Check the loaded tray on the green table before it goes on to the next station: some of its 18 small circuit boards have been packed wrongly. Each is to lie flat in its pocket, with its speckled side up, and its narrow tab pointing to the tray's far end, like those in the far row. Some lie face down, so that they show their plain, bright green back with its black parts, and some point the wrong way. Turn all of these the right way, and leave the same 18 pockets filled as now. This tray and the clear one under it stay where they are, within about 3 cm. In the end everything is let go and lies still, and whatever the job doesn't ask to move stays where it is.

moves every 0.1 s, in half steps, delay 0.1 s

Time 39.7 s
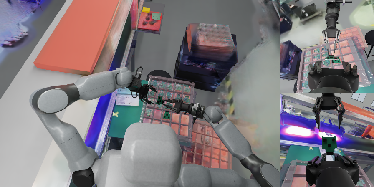C561 R539743372419541542531469590025e638701255 L525728370566575502469530410073e416634317

R497496500
R497496500
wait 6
L506506500503498500500
L511512499
L522528493
L530538497
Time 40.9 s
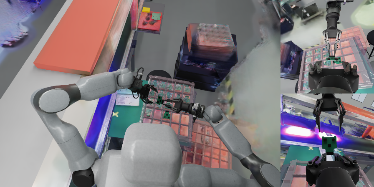C561 R539743372419541542530469590025e638701256 L527730370566575504470532410073e417635318

L527538497499500501494
L521528500500500500494
L513514501500500500460e499518518
L506506500500500500460e489516515
L501500501499500499460
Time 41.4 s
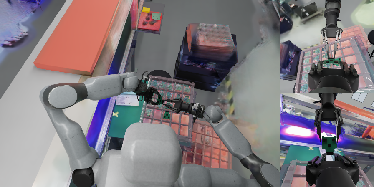C561 R539743372419541542530469590025e638701256 L533737370565575504470531410055e421637323

L500500500499500499460
L500498500500500500460
L500498500500500500460
hold
R500500500500500500540
R500500500500500500540
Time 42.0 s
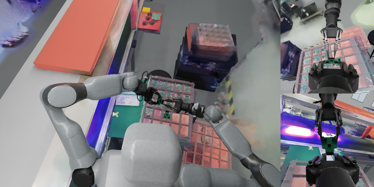C561 R539743372419541542530469590026e638701256 L533737370566575504470531410053e420638323

R500502500500500500535
R501502501500500500516
R501502501500502497500 L499500501513514501490e492508503
R501502501498502493500 L499500501526530502490e490506502
R499498501497504489500 L501502496547554502490
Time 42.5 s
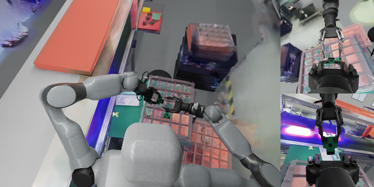C561 R539743372419542542530469590064e638701256 L533736371566575504463537415053e420639323

R499498501496504486500 L500504494564574504490
R494496500498504482500 L498504493568580505490
R496496502496504480500 L498504496571580505490
R492492500496504480500 L498504496571582505490
R493494502496504480500 L498504493568582505490
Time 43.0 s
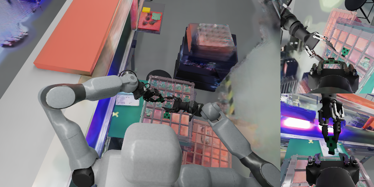C561 R539744372428555543530469590064e638701258 L533736372566575505426566490053e419638322

R492494500498504482500 L498502496568580505490
R493494502496504483500 L501504493570582504490
R493494502496504483500 L504502493570584504490
R493494502498502485500 L501504493572588504490
R492496500498502490500 L503502494575590503490
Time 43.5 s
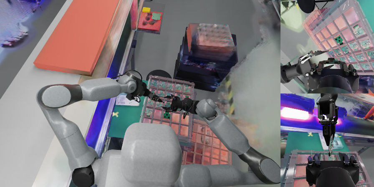C561 R538743372440567543529469590064e638699265 L533736372566575505449540576053e415642324

R496498502498502493500 L501502496577592505490e510492495
L500502494577592505490e522478490
L494506497573584506490
R500500500500500500484 L493506502550556505490
R500500500500500500484 L497502500531534504490
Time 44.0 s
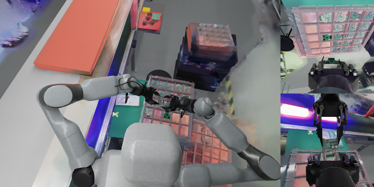C561 R538743372443570543529469590062e638699268 L534735371566575503520478596053e416641324

R500500500500500500488 L499502501514516502490
hold
L497504500
L499506499
L499506499
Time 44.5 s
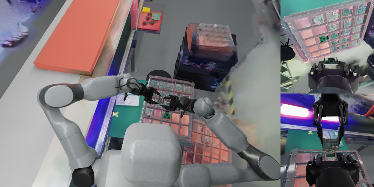C561 R538743372443570543529469590048e638699268 L534735372566575504530469590053e417640324

L500504497
hold
hold
R504494498
R507490495
R508492500501500499460
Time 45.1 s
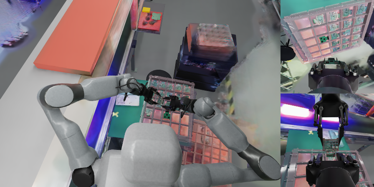C561 R538743372443570542528469591048e638699268 L534735372566575504530469590053e417640324

R507496501501500499460
R503498500501502501463
R501498501501502501473
R501498501500500500473
R501498501500500500473
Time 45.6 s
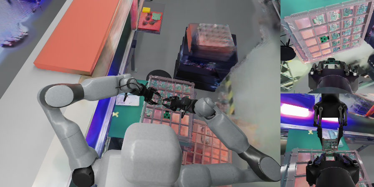C561 R538742372443570543529468590028e638699267 L534735371566575503530470590053e417640324

hold
hold
hold
L499500501500500500522
L499500501500500500522
L499500501500500500519
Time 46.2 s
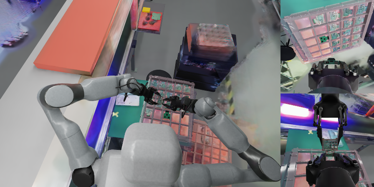C561 R538742372443570543529468590028e638699267 L534735371566575503530470590061e417640324

L500498500500500500506
R506510500 L486480498
R510518501 L470464497
R516546506504490487490 L443432500
R518566510510480474490 L425410497
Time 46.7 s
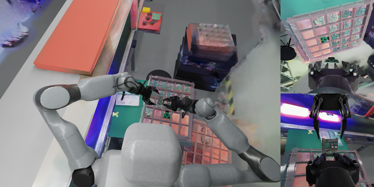C561 R540744372444570543527466590028e638699267 L529731371565576503530470590073e413639320

R505580510514462458490 L416396500
R495584512517450445490 L415398498e454472417
R487582515516442441490 L422406502e467474427
R481580512513438441490 L431414505
R479578514509436443490 L453440504501500499500
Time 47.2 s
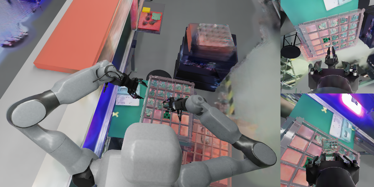C561 R542762376462585536474452584028e635696282 L509708370565576503531471590073e400634303

R479578511506434443490 L472460504
R481578512502434445490e436460618 L487484502
R482580511496432448490e426462617 L496492502
R486572509492432449490
R490564508491434454490
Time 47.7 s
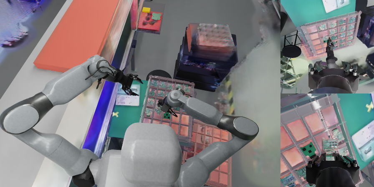C561 R539781379488597523415478548028e622689308 L504701370566575503531470590073e397634299

R490544505493450466490
R494532500493468478490
R497516500497484489490
R500508500498494496490e486486509
R501504499e494488503
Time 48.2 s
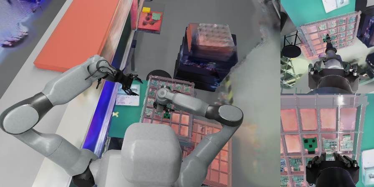C561 R537790379502599517402499519028e611686321 L504701370566575503531470590073e397634298

hold
hold
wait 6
R500514500
R500526500500498500490
R498536496
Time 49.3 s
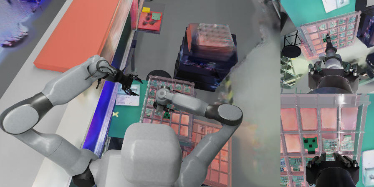C561 R537791380503598517402500518028e610685321 L504701370566575503531470590073e397634298

R500536494
R498528496
R500520497
R499512499500500500516
R499506499500500500516
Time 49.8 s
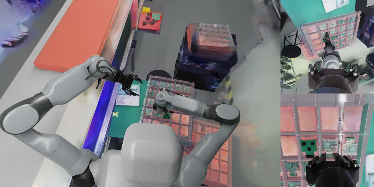C561 R537797379503599517402500517028e609688323 L504701370566575503531470590073e397634298

R497502500500498500514e496492502
R499502499500500500505
hold
hold
hold
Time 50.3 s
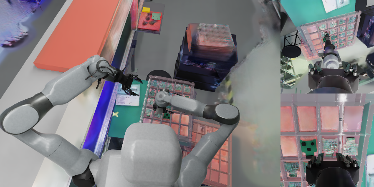C561 R537798379503598517402500517043e609687323 L504701370566575503531470590073e397634298

R499484499
R499468499
R517442502
R534426501
R572452501503498503500
R600486499
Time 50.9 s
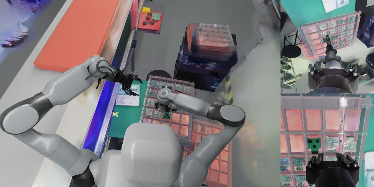C561 R541788378503599516401500515043e612683318 L504701370566575503531470590073e397634298

R586516494500500500500e546502447
R549526496e521502473
R518518498
R508508497
hold
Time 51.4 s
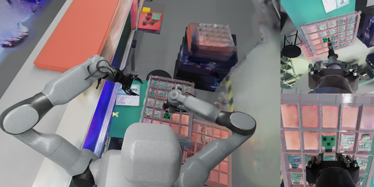C561 R554790378502598517401500514043e620684310 L504701370566575503531470590073e397634298

hold
R503516500
R504530501
R506538500
R503536500
R501528499
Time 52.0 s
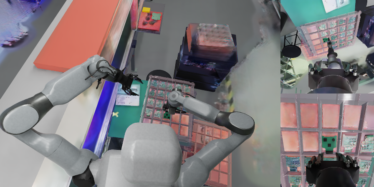C561 R555795378502598517401500514043e620685310 L504701370566575503531470590073e397634298

R501520499
R500512500500500500460
R500506500500500500460
R500502500500500500468
R500502500500500500477
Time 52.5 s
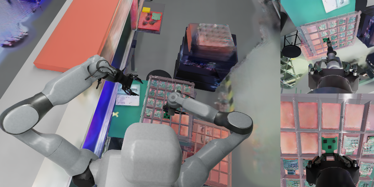C561 R555798378502598517401500514025e620687311 L504701370566575503531470590073e397634299

R500502500500500500477
R500502500500500500477
R500488500 L504504501
R500474500 L508510500
R500456500 L518522501
R497446503 L527532500
R493430502505514510490 L534536498
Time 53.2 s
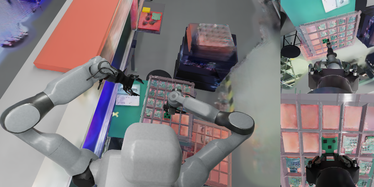C561 R555793377502599516401500514025e621685309 L506703371566575504530469590073e398634300

R489416501508530518490 L534538498
R487410499510552533490 L534538498
R483410498511566545490 L532538497e534492522
R484412494507572549490 L535538497e535490521
R480412490504570552490 L531542498
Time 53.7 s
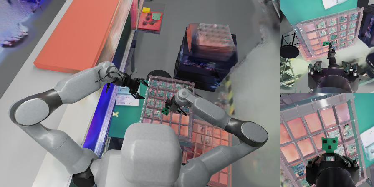C561 R551774377486596524418475552025e628684296 L514712371566575503530469590073e404633305

R477414490500568554490 L530542500
R477414487496566555490 L531538498
R473416489490564559490 L534536498
R471416487489562560490 L535538497
R474426490484558559490 L532536497
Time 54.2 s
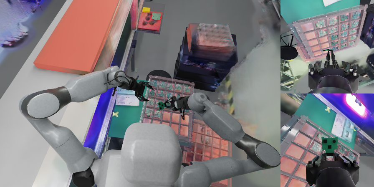C561 R544754374459584536482454587025e636691277 L522721372566575504530469590073e410633311

R475436488480554558490 L528532496e534498520
R484458494484540542490 L520520499e526496513
R488474495489524527490 L511516499
R493488496494510513490 L504508501
R499494499 L503504500
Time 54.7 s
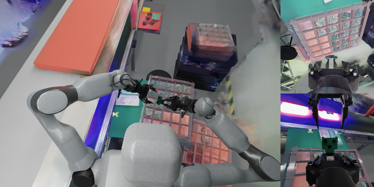C561 R539743372444571543529469590025e638696267 L526727371566575503531470590073e415633315

R500494500
R500494500
R500496500
R500496500
R500496500
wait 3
L507508501
L514516502
L526528502
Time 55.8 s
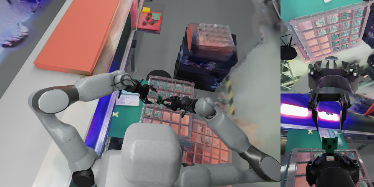C561 R539743372444571543530469590025e638696266 L527728371566575503530470590073e417634316

L533534503
L530532500499502501494
L524526500499502501494
L514512502500500500460
L506504500500500500460e488516513
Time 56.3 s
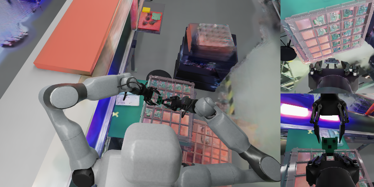C561 R539743372443571543530469590025e638696266 L534736372565576502531471590064e422636321

L501500501501500499460e485514508
L501500499500500497460
L501500499500500500460
L501500499500500500460
hold
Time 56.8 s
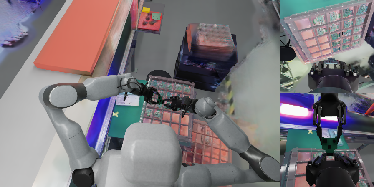C561 R539743372444571543530469590024e638696266 L534736372565576503531470590053e421637323

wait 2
R497500500500500500540
R497500500500500500540
R500500500500500500535
R499502499500500500515
L499498501487486499490e486512506
L499498501474470498490e483514506
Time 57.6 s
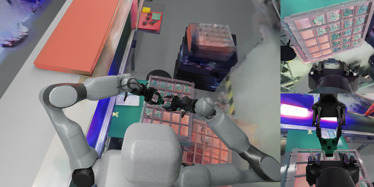C561 R539742372443570543530469590063e638696266 L534736372565576503529472591053e421638323

L500498500452446497490
R500502500 L500500500435426498490
R499504501 L499502501431420499490
R499504501 L499500499431420499490
R497504500 L500500497429420498490e514486491
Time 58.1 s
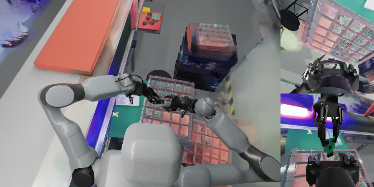C561 R539743372443570543530469590063e638696266 L534736372566576502471522593053e418640324

R496502502 L499500499430418496490e523476486
R496502502 L494504503431418499490
R497502500 L493504502426416501490
R499504501 L493504502425414499490
R499504501 L496500504422410500490
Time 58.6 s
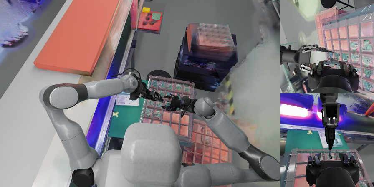C561 R538743373443570543530469590063e638696267 L534737371567575502427564523053e423636321

L493500505419408500490e506498500
Re500488503 L496500504418406498490e492510509
Re499486501 L499498499419408497490
R500496503 L500500497425414497490
R500496503501500499485 L501498501450442498490
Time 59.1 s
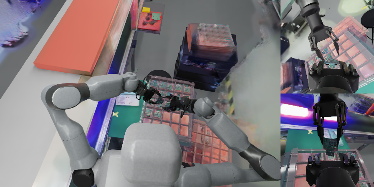C561 R538744373443571543530469590063e638695267 L533737370566575503450546427053e425635321

R500500500500500500485 L500498503469466499490e481520515
R500502500500500500489 L500496503486484498490e482516511
L500496503
hold
hold
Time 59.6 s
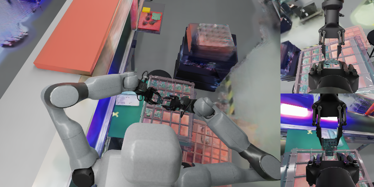C561 R538743373444571543530469590049e638694267 L533737370566575503469530410053e422637323

hold
R499500499500498500460
R499500499500498500460
R500500500500500500463
R500500500500500500473
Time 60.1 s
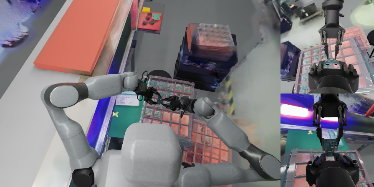C561 R538743373443570543530469590028e638694267 L533737370566575503469530410053e422637323

R500500500500500500473
R500500500500500500473
L500500500500500500522
L500500500500500500522
L500500500500500500519
